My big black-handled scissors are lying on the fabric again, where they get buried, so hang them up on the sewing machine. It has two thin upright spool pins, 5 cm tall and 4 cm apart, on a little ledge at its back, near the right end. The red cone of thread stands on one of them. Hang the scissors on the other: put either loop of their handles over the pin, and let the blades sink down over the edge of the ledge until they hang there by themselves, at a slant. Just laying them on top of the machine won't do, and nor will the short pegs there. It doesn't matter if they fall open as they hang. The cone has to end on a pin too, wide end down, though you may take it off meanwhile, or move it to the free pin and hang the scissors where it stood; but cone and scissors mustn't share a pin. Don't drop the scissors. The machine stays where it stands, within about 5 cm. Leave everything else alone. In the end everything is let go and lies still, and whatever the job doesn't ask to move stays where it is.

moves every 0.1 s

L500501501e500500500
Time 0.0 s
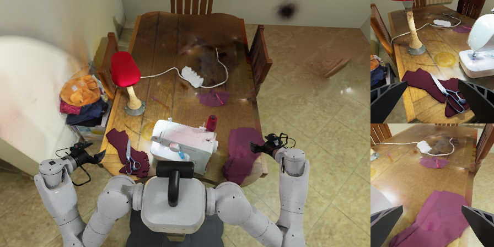C558 R608754379472562574594502534089e610737259 L404750364536559572589501455090e411751256

L499505504e501501500
L498510508500498501500e502501500
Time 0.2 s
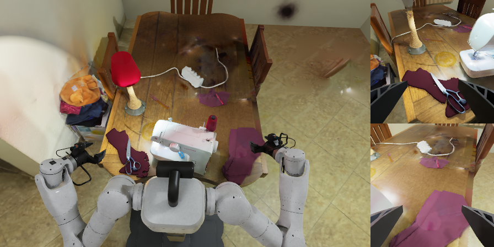C558 R608754379472562574594502534089e610737259 L404752365535559573590501456090e411752256

L498515513501497501500e503502499
L500520515501497501500e504502499
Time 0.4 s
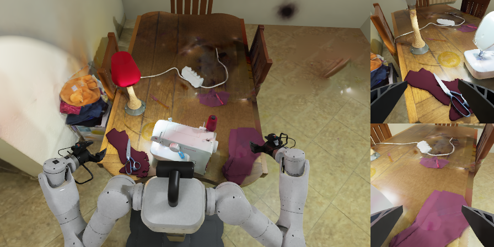C558 R608754379472562574594502534089e610737259 L403755368533559574591503458090e412752256

L501525517501496500500e504503499
L502528519501496500500e505503499
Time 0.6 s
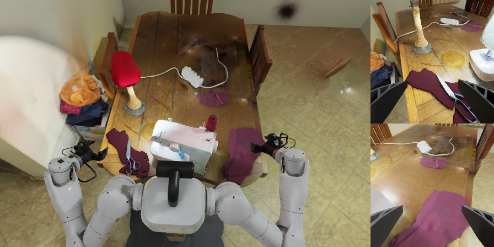C558 R608754379472562574594502534089e610737259 L403760373530558576592504461090e413753256

L503531520501495500500e505503499
L505533520501494500500e506503499
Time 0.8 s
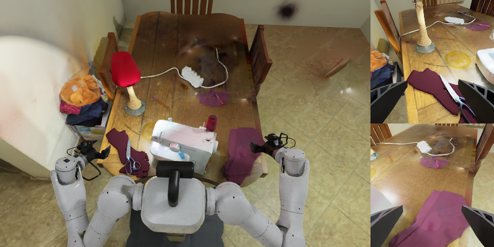C558 R608754379472562574594502534089e610737259 L403766377526557578594505465090e414753256

L508535519501494500500e506503499
L511536519501494499500e507504499
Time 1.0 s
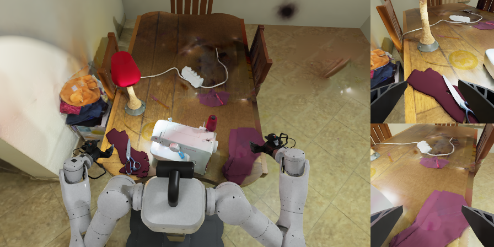C558 R608754379472562574594502534089e610737259 L405773381522556580595506470090e415754256

L513537517501493499500e507504499
L515536515501492499500e508504498
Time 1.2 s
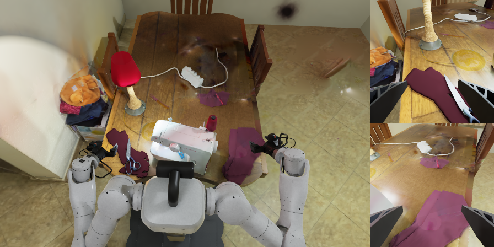C558 R608754379472562574594502534089e610737259 L407781385517555582597506476090e416755255

L518535512501491498500e508503498
L519535509500491497500e508503498
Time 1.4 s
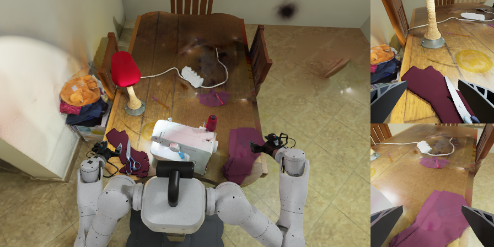C558 R608754379472562574594502534089e610737259 L410788388511554583598505483090e418755255

L520535505499491497500e508503498
L520532503500491498500e508503498
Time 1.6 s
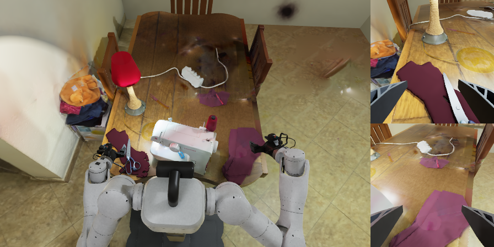C558 R608754379472562574594502534089e610737259 L413794389506554584599504491090e419756254

L521529500499492498500e508502498
L521528496498492497500e507502498
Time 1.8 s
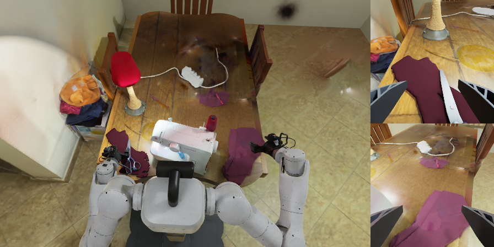C558 R608754379472562574594502534089e610737259 L417800389501555584600503497090e421757254

L519524495499492498500e507502498
L518522493498493498500e506501498
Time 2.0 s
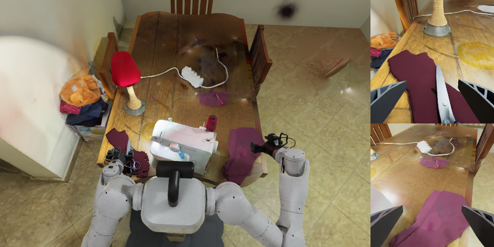C558 R608754379472562574594502534089e610737259 L421804388496555583600502503090e422757254

L516519492498494498500e505501498
L513515493498495498500e504501499
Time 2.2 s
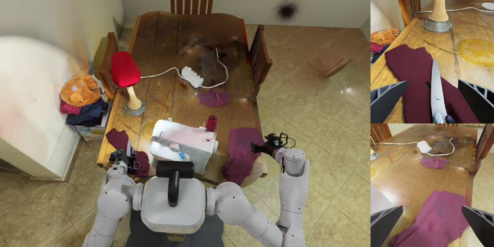C558 R608754379472562574594502534089e610737259 L423808386493556582600501508090e423757253

L510512494498497499500e503501499
L506506497499498499500e502500499
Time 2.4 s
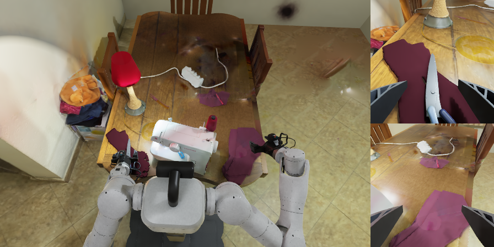C558 R608754379472562574594502534089e610737259 L425810385492557582600500509090e424757253

L502502499e501500500
hold
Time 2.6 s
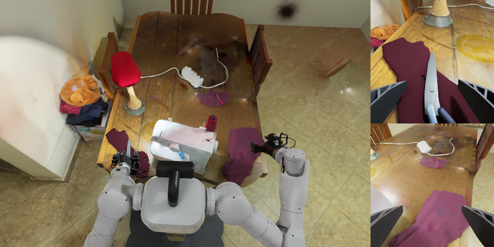C558 R608754379472562574594502534089e610737259 L425810385492558581599500510090e424757253

hold
hold
hold
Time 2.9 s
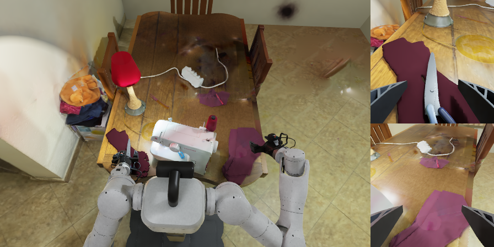C558 R608754379472562574594502534089e610737259 L425810385492558581599500510090e424757253

L500501500500500500460
L500502500500500500460
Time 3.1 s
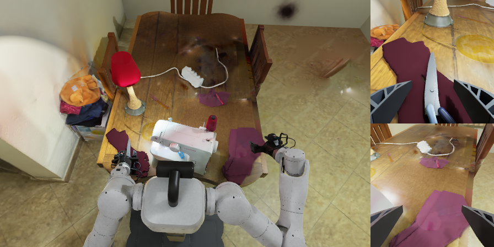C558 R608754379472562574594502534089e610737259 L425810385492558581599500510067e424757253

L499503500500500500466
L499503500500500500485
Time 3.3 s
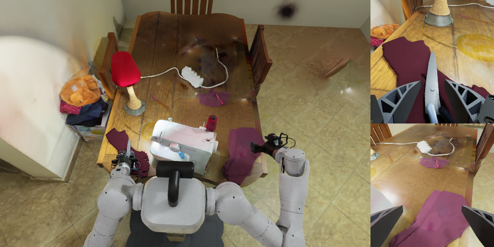C558 R608754379472562574594502534089e610737259 L425811385492558581599500510046e424757253

L500503500500501501495
L500502501
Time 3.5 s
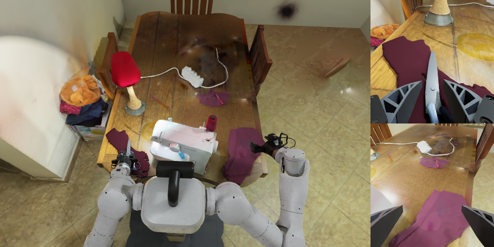C558 R608754379472562574594502534089e610737259 L425812385492558581599500510043e423757253

L500502500
L500502500
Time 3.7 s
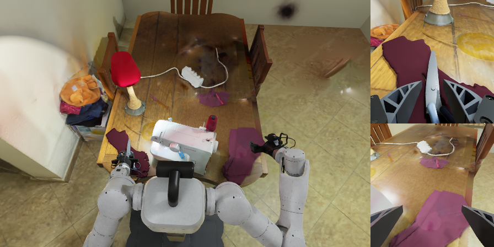C558 R608754379472562574594502534089e610737259 L425812385492558581600500510043e423757253

L500503500
L500503500
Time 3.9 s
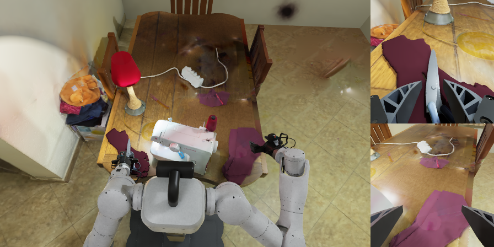C558 R608754379472562574594502534089e610737259 L425813385492558581600500510043e423757253

L500502501
L500502501
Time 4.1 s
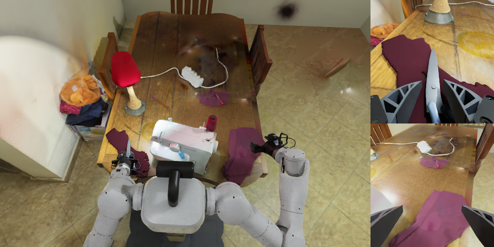C558 R608754379472562574594502534089e610737259 L425813385492558581600500510043e423757253

L500502500
L500502500
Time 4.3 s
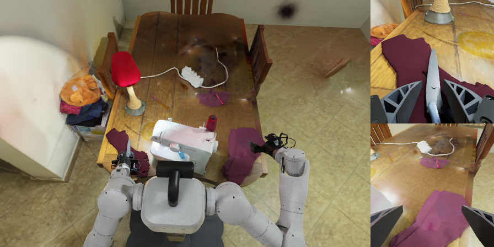C558 R608754379472562574594502534089e610737259 L425813385492558581600500510043e423758254

L500503500
L500503500
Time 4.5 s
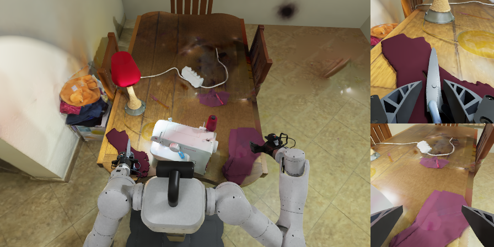C558 R608754379472562574594502534089e610737259 L424814385492558581600500510043e423758254

L500502501
L500502501
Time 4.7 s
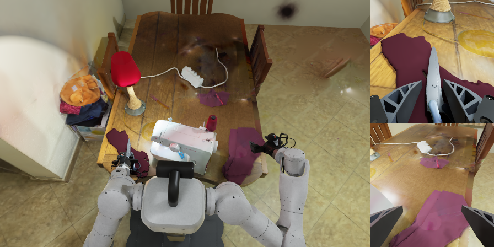C558 R608754379472562574594502534089e610737259 L424814385492558581600500510043e423758254

L500503501
L500502500
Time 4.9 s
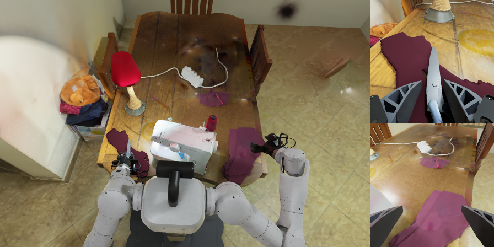C558 R608754379472562574594502534089e610737259 L424815385492558581600500510043e423758254

L500501500
L500502500
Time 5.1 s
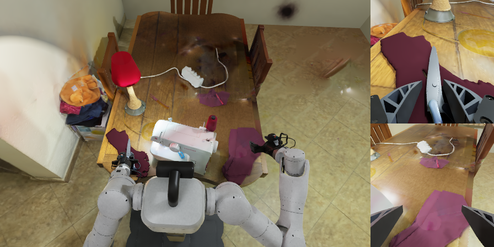C558 R608754379472562574594502534089e610737259 L424815385492558581600500510043e423758254

L500503500
L501503500
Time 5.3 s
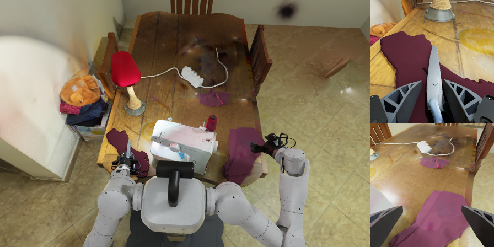C558 R608754379472562574594502534089e610737259 L424816385492558581600501510043e423758254

hold
L500502501
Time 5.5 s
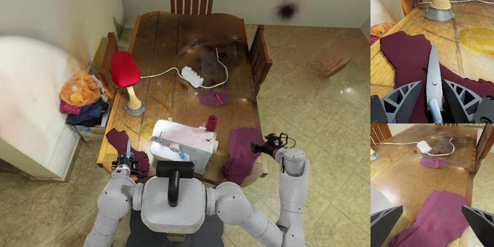C558 R608754379472562574594502534089e610737259 L424816385492558581600500510043e423758254

L500502501
L500503500
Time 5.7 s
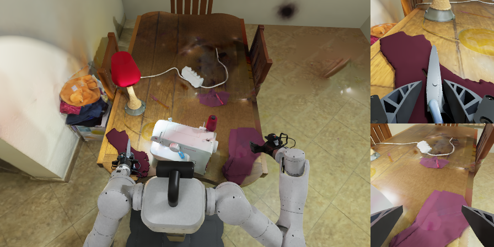C558 R608754379472562574594502534089e610737259 L424816385492557581600500510043e423758254

L501504499
L501504499
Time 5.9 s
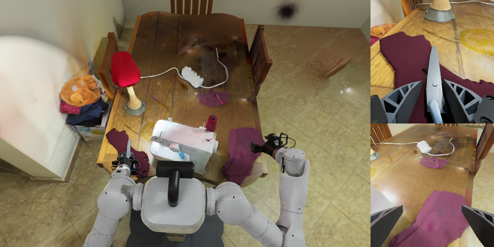C558 R608754379472562574594502534089e610737259 L424816385492557582600501510043e423758254

L500500500
hold
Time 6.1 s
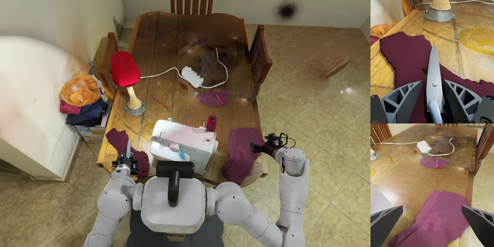C558 R608754379472562574594502534089e610737259 L424816385492557581600501510043e423758254

hold
hold
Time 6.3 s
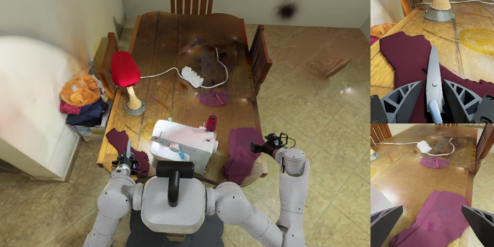C558 R608754379472562574594502534089e610737259 L424816385492557581600501510043e423758254

L500500500501500500460
L500500500501500500460
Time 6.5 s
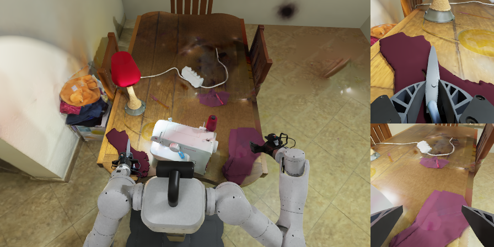C558 R608754379472562574594502534089e610737259 L424816385492557582600500510026e423758254

L500501499500500500472
L500501499500500500476
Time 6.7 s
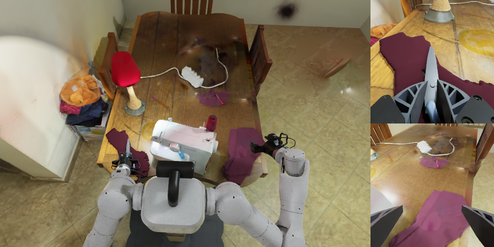C558 R608754379472562574594502534089e610737259 L424816385492557582600500510024e423758254

L500501499500500500476
L500501499500500500476
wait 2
L503479504499502500490
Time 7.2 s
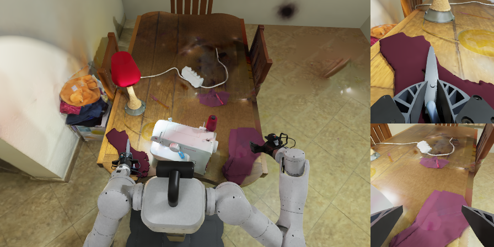C558 R608754379472562574594502534089e610737259 L425815385492558581600500509024e423758254

L507457509498503500490
L513444523500507501490
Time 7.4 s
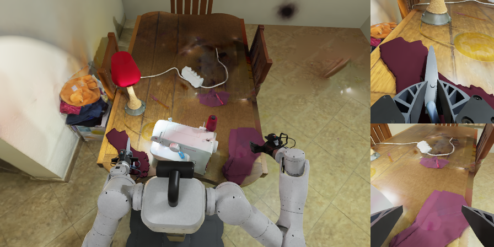C558 R608754379472562574594502534089e610737259 L427808386495561579600501506024e421758256

L518446533499510501490
L519446537499511502490
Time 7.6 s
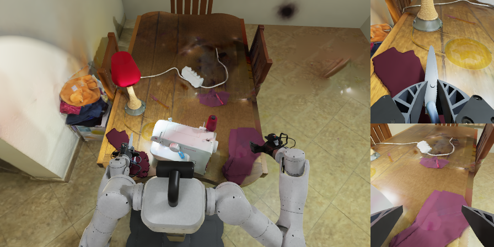C558 R608754379472562574594502534089e610737259 L431799391501564577600501498024e418761263

L520444539501510502490
L520444539501510501490
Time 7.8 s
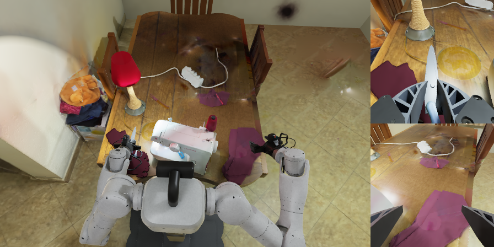C558 R608754379472562574594502534089e610737259 L436790398506566575600501491024e414763273

L521444538500511500490e439476567
L518445537499511503490e431456570
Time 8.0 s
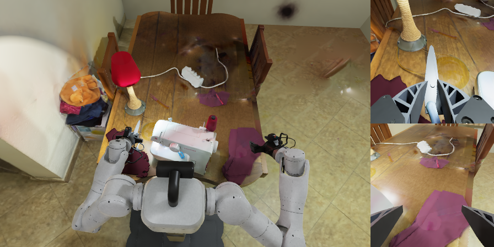C558 R608754379472562574594502534089e610737259 L441781404513567573599499484024e404758286

L518447536498512504490e441447573
L518442538499512504490e456443572
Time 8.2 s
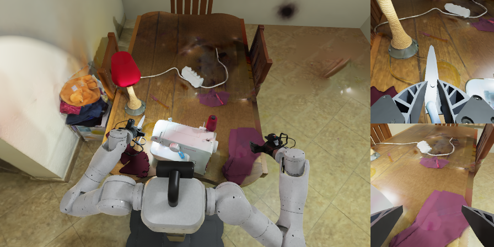C558 R608754379472562574594502534089e610737259 L446773409519571568597499475024e393748300

L514441538500511504490
L519444535500511503490
